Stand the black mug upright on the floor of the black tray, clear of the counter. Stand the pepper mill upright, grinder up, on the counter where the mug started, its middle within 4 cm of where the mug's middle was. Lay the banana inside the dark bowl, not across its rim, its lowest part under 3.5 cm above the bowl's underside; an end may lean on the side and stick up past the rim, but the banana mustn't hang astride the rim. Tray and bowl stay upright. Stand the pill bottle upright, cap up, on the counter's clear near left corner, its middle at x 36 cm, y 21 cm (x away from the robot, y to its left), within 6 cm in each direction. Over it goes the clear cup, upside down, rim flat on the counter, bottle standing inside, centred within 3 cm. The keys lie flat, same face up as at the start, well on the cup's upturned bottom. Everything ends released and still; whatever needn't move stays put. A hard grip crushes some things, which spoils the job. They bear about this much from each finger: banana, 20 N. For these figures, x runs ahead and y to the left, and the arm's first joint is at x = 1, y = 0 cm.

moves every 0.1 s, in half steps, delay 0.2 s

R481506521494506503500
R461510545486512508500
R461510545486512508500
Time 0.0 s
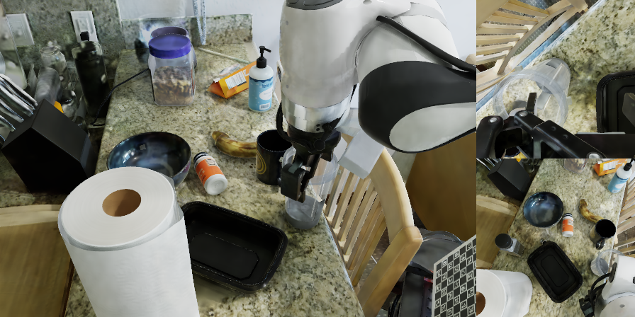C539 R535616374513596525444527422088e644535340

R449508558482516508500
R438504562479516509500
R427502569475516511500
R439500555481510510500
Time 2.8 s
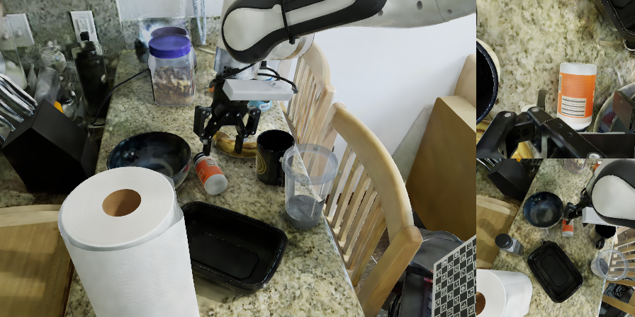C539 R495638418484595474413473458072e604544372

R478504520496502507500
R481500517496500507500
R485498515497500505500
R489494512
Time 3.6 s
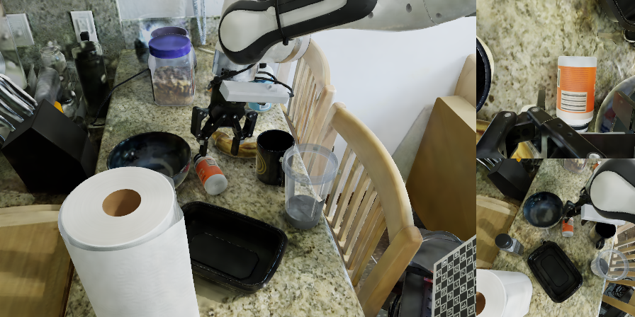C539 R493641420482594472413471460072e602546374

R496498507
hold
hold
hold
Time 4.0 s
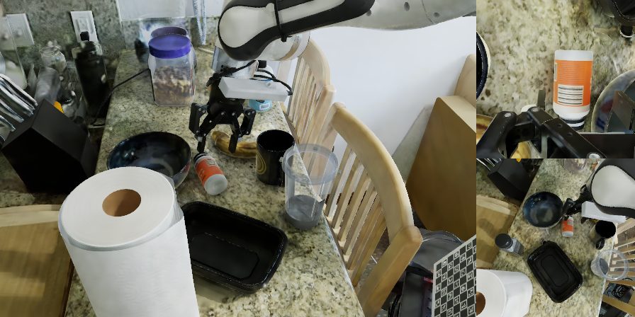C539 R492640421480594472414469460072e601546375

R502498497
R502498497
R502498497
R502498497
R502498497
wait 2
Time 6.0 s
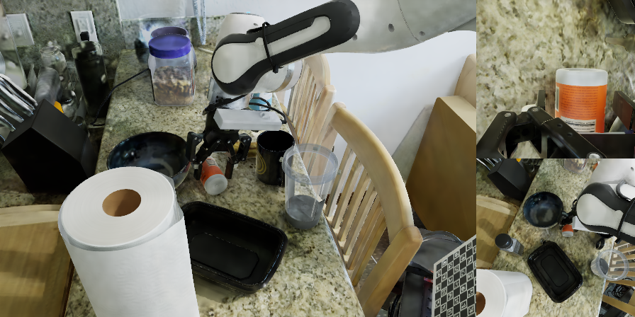C539 R490653415481593470413470461072e598549375

R498506495
R501506494502502501460
R503504495502502501460
R504500497500502500460
R505496498500502500460
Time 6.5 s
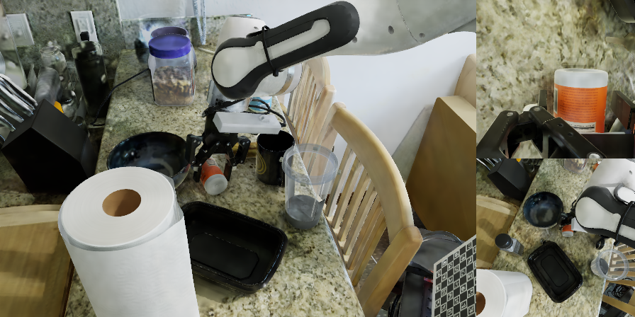C539 R489655414479594471413469461065e598549375

R505484498503504499460
R507474499505504498460
R510468499515508494460
R513466498524512490490
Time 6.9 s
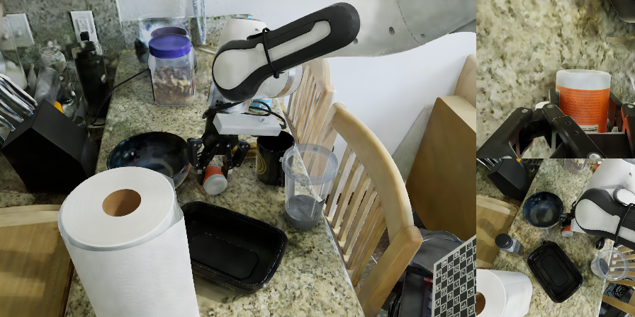C539 R489655414479594472413469463050e598548374

R520466493536516486490
R525464489541518484490
R527466485543518485490
R529468484540516486490
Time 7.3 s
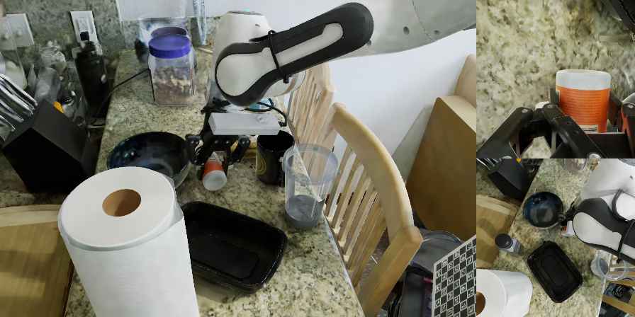C539 R490650413481597483409477466050e601545370

R526478494528512491490
R520486505516506495490
R516494516511502497490
R512498523508500498490
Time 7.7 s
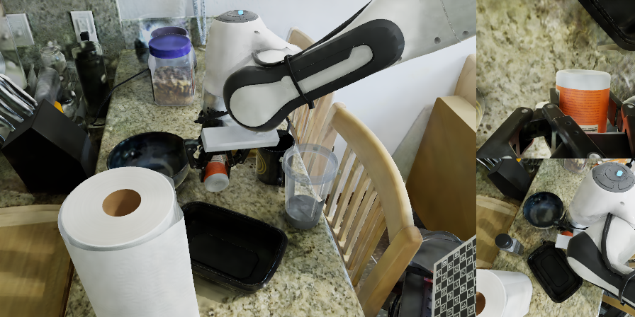C539 R492646408486599501405487470050e605542364

R509498521506500497490
R506496517506500497490
R503496511
R502496505
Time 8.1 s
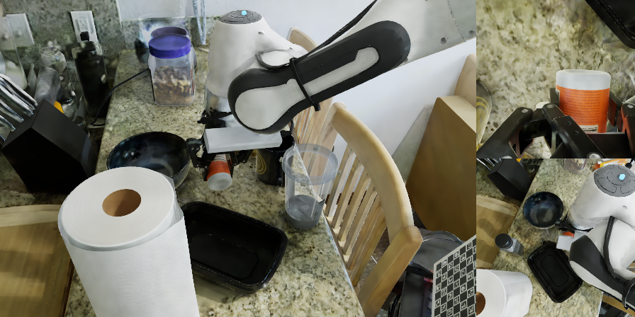C539 R493646410487599503405488471050e606542363

hold
hold
hold
hold
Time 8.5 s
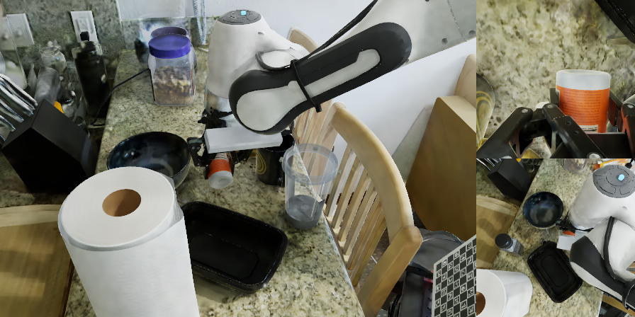C539 R494646411487599505405489471050e606541363

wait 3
R506488485510502499490
R515476469521506500490
R522466444532510500490
R532458422538512498490
R532464426532510500490
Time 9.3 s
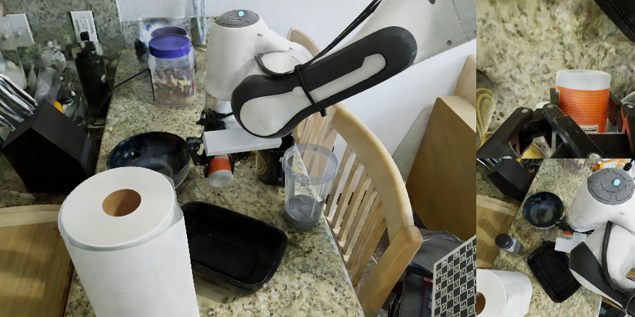C539 R494644410489599512404493472050e607541361

R540468421531510499490
R545472424531510497490
R544478430530510496490
R545480424531508497490
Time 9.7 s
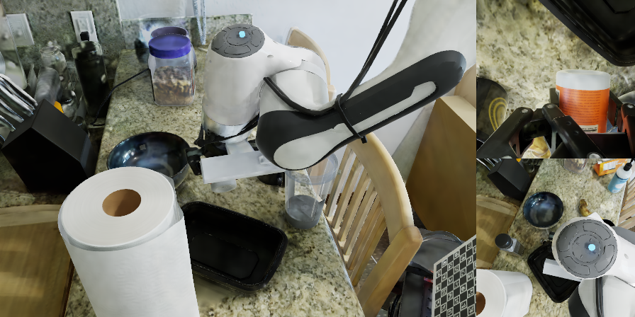C539 R497638399491595531403499476050e613538355

R547482421534508496490
R546484422532508495490
R548488419533506498490
R550490418535506499490
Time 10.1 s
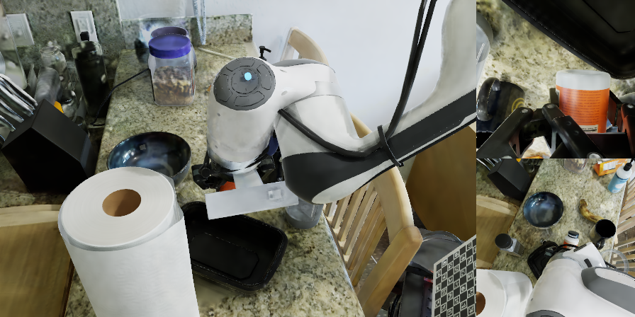C539 R502634388495588548402504482050e618536351

R550494423535504499490
R553498422534504501490
R556502421534502501490
R555504426534502501490
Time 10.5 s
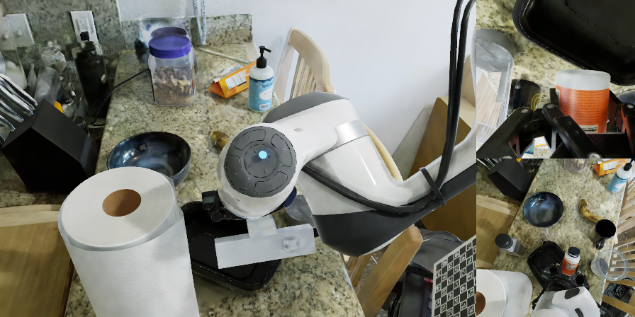C539 R508632376497577564401507487050e621536347

R556510424536502502490
R556514424536502502490
R551520425533500502490
R548534426533500502490
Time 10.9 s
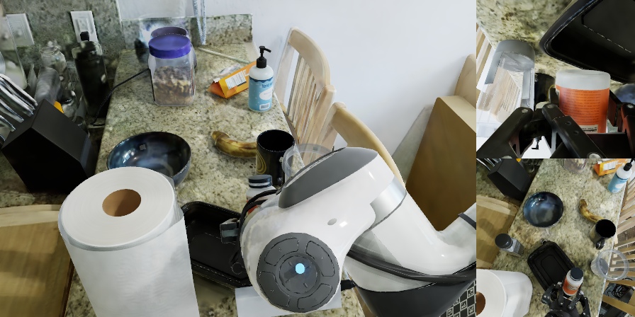C539 R516631364498563577401507491050e621536343

R547542428535502503490
R545548431534502501490
R544560433534502501490
R541568436533502502490
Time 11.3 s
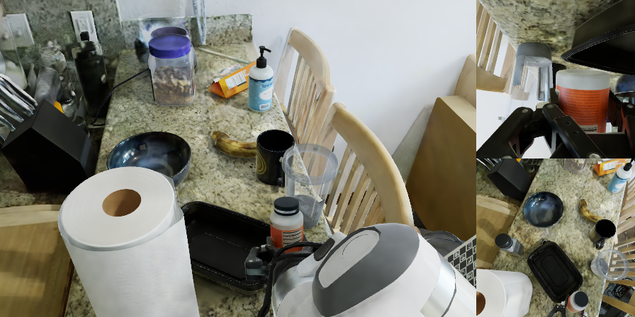C539 R525632354497548588400504494050e618537340

R535568442531504501490
R522558453522504498490
R513556461517504498490
R506552469514504496490
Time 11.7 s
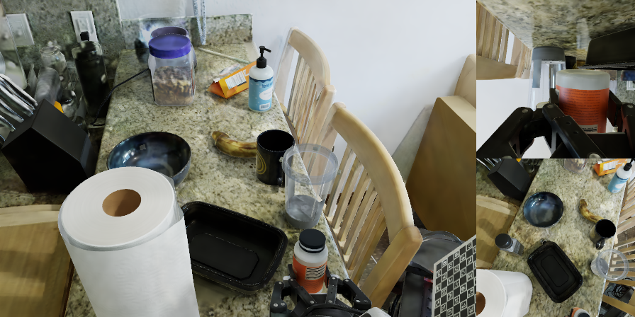C539 R532638346496531595400500495050e608541335

R506550473514504496490
R505548475512504495490
R504544477510504494490
R503538479506504494490
